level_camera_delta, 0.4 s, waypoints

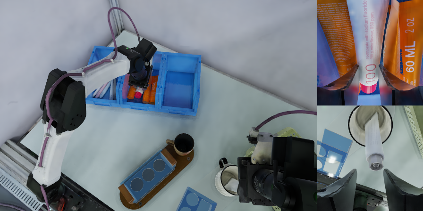R 224 573 41, 1 96 28, 100 0 -5, 40. L -88 742 464, 4 94 34, 97 4 -24, 25. Camera 770, -1 89 45, 100 2 0

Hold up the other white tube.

R413452526525530535507 L498436489508498492475
